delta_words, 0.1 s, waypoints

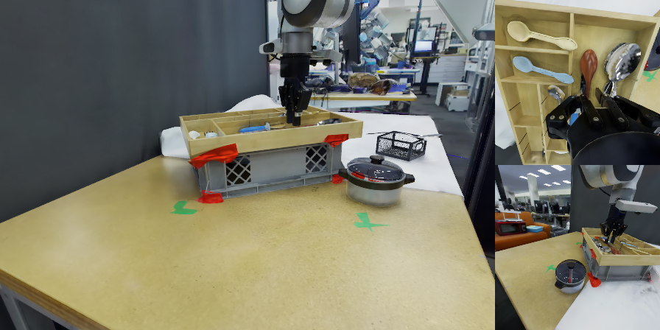R 120 163 778, 0 100 -1, 35 0 -94, 30. Camera 315, -1 35 94, 100 4 0

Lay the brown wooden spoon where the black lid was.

R right 1 down 13 away 1 cw 1 open 1
